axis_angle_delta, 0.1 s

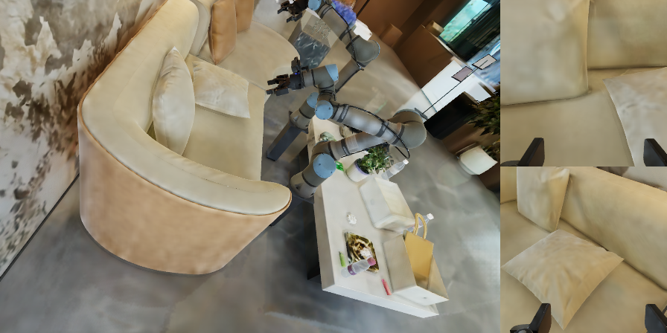R 431 -528 880, 53 59 -61, 74 -67 -1, 85. L 420 114 746, 73 -1 -68, -1 -100 0, 86. Camera 666 1246 1328, -25 -69 -68, -89 -10 44

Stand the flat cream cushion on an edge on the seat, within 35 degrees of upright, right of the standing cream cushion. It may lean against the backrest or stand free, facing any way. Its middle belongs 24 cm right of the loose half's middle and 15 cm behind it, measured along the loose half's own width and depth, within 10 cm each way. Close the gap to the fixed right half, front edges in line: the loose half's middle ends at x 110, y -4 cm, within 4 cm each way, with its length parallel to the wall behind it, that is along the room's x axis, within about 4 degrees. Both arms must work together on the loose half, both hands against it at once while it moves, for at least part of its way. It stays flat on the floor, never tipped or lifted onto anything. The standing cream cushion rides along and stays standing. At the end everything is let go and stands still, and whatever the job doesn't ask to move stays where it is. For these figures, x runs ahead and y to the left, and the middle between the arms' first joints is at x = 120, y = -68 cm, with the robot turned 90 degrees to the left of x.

right position: 0.0 0.0 0.0; rotation: 0.37 0.08 -0.92 0.1; gripper: 8.5
left position: 2.7 -4.6 -3.3; rotation: 0.20 0.28 0.94 1.5; gripper: 8.5
